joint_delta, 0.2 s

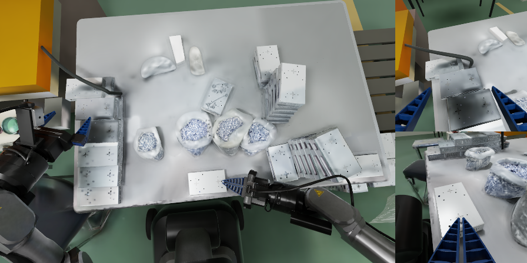R joints 10 -66 38 -109 42 -29 -28, 202 -126 48, 27 84 -47, 95 -30 0, 4. L joints -7 19 29 -125 -135 -81 -68, 439 324 206, 78 -19 -59, -25 -97 -2, 101. Camera 267 -23 754, 18 -3 -98, -9 -100 1

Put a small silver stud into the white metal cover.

R494510507510505500498496
